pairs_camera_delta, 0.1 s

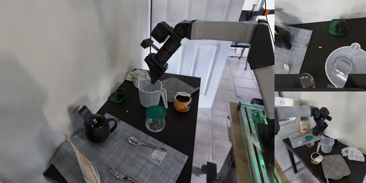R 79 -48 710, -56 66 50, 34 -37 86, 26. Camera 558, -3 -82 -57

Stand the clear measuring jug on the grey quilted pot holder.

position x=+0 y=-33 z=+25 rotation rx=+3.3 ry=-3.8 rz=+2.2 grip=-1
